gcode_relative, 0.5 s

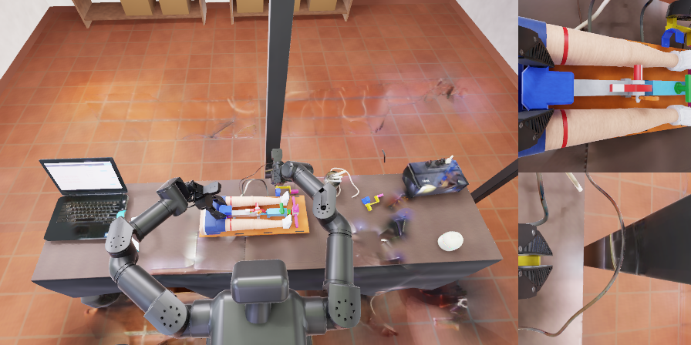R 657 -125 70, 34 1 -94, 2 -100 -1, 12. L 492 146 101, 1 -50 -87, -100 0 -1, 52. Camera -82 -1 1339, 53 -2 -84, -4 -100 0

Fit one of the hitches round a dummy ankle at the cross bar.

T1 G91 G1 X1.1 Y-0.6 Z0.9 A0.2 B0.2 C-0.2 S0.4
T2 G91 G1 X0.0 Y0.0 Z0.0 A0.0 B0.0 C0.0 S40.6
